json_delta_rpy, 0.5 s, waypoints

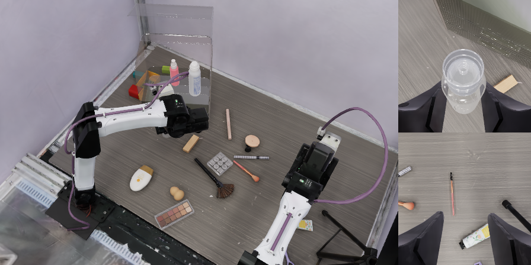R 372 -309 227, 77 -1 -64, -1 -100 1, 51. L 322 177 191, 49 65 -58, 80 -60 -1, 37. Camera -231 -288 1215, 47 28 -84, 51 -86 0

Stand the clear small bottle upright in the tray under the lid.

{"right": {"position": {"x": 0.2, "y": 0.1, "z": 0.2}, "grip": 0.58}, "left": {"position": {"x": 49.3, "y": 46.1, "z": 79.4}, "rotation": {"roll": 15.6, "pitch": -11.6, "yaw": -7.3}, "grip": 0.20}}
